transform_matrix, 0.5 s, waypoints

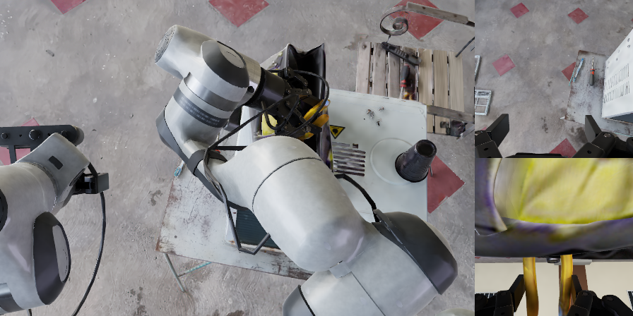R 505 -101 515, -5 -79 -61, 100 -9 2, 58. L 345 345 585, 47 0 -88, 2 -100 1, 88. Camera 4 59 1438, 41 0 -91, -1 -100 0
right matrix: 0.073 0.996 -0.055 0.505 0.608 -0.088 -0.789 -0.101 -0.791 0.025 -0.612 0.515; gripper: 0.058
left matrix: 0.882 0.017 0.471 0.345 0.021 -1.000 -0.001 0.345 0.471 0.011 -0.882 0.585; gripper: 0.088

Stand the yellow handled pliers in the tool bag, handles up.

right matrix: 0.061 0.997 -0.053 0.512 0.609 -0.079 -0.789 -0.097 -0.791 0.016 -0.612 0.492; gripper: 0.018
